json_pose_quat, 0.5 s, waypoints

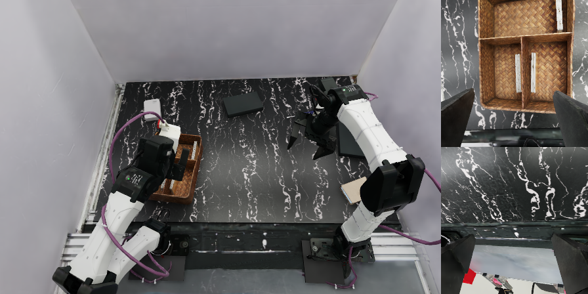R 280 -171 195, 5 24 -97, -25 -94 -24, 90. L 210 282 214, 74 7 -67, -13 -96 -24, 90. Camera -176 64 966, 51 4 -86, 4 -100 -3
{"right": {"position": [0.280, -0.171, 0.195], "rotation": [0.122, -0.984, 0.130, -0.011], "gripper": 0.090}, "left": {"position": [0.210, 0.282, 0.214], "rotation": [0.087, -0.907, 0.107, -0.397], "gripper": 0.090}}

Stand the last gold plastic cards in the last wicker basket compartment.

{"done": true}
